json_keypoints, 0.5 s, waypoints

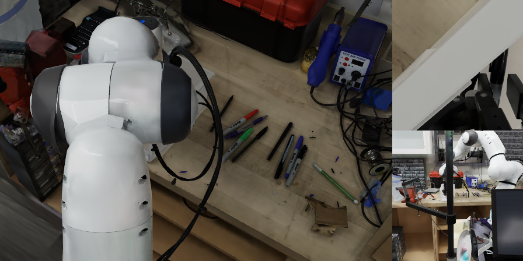R 537 346 27, -3 -2 -100, -69 73 1, 21. Camera -100 -195 1072, 52 33 -79, 54 -84 0
{"arm": {"points": [539.9, 348.4, 146.6, 550.9, 331.3, 26.5, 522.7, 361.3, 26.7]}}

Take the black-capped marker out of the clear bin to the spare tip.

{"arm": {"points": [539.9, 349.6, 137.2, 553.1, 334.1, 17.2, 525.5, 364.4, 17.2]}}
